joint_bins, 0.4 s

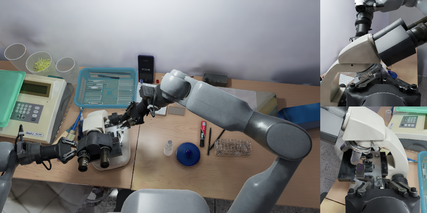R joints 63 63 -88 91 84 -22 -54, 415 131 210, -17 66 -73, 97 26 0, 21. L joints 130 -19 -107 -119 -70 14 67, 313 218 244, 26 -93 -25, -96 -27 0, 0. Camera 65 -24 1069, 45 0 -89, 2 -100 1

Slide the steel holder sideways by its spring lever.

130 129 125 128 130 129 128 59 128 118 123 143 134 124 155 0
